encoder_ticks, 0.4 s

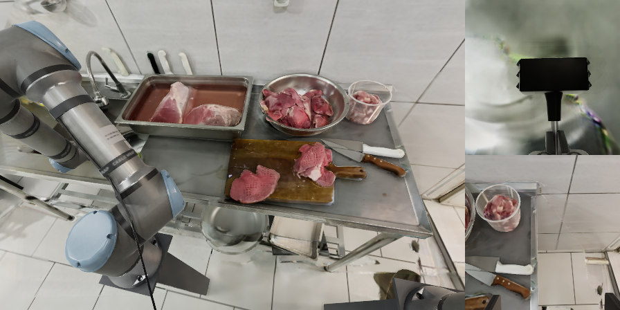R joints -72 -52 -112 -76 81 16, 373 -449 686, 51 -1 -86, -1 -100 0, 87. L joints -35 -138 -113 -14 94 143, 421 785 86, -1 12 -99, -100 -4 0, 7. Camera -51 21 919, 56 19 -81, 20 -98 -10
1233,1453,768,1178,2964,2232,87,1646,478,767,1889,3119,3672,7

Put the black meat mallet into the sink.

1233,1453,768,1178,2964,2232,87,1645,457,773,1906,3119,3671,0
